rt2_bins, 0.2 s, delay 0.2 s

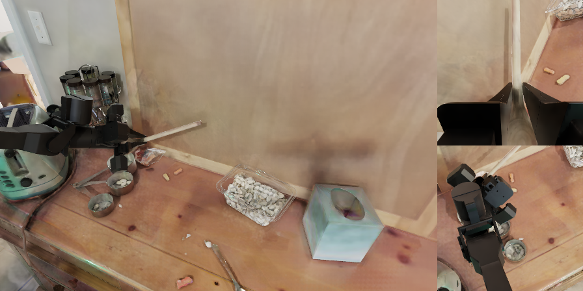R 535 -108 123, 82 -45 -36, -56 -48 -68, 11. Camera 85 -562 534, 75 34 -57, 44 -90 5

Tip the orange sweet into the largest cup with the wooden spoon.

0 127 129 129 128 124 129 255
